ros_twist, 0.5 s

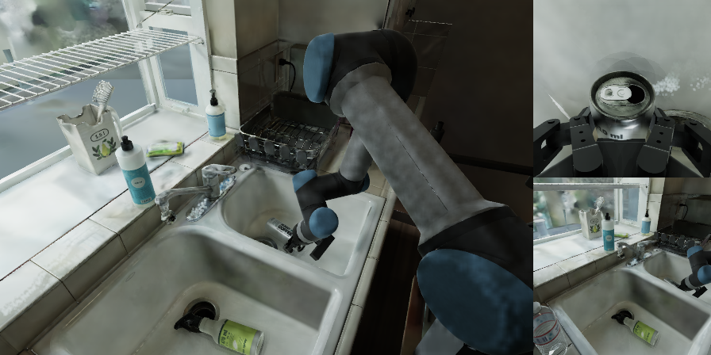R 493 -269 -158, 43 -34 -84, 23 94 -26, 55. Camera 240 399 672, 37 -69 -62, -88 -48 0

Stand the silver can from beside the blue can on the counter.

twist: {linear: {x: -0.022, y: -0.067, z: 0.137}, angular: {x: -0.48, y: 0.32, z: 0.45}}
gripper: {position: 0.055}
